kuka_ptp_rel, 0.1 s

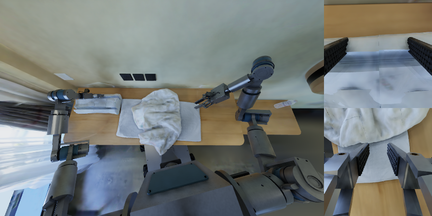R joints 156 -62 -100 -88 75 135 -22, 403 -270 238, 2 42 -91, 90 -41 -17, 32. L joints -140 -67 118 -55 -38 73 6, 726 513 78, 41 -10 -91, -24 -97 0, 92. Camera 246 20 874, 28 -6 -96, -21 -98 0

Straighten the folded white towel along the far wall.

R: GRIP(32.3)
L: PTP_REL {A1 0.49, A2 0.32, A3 -0.12, A4 -0.89, A5 -0.02, A6 0.27, A7 -0.25}
L: GRIP(93.1)
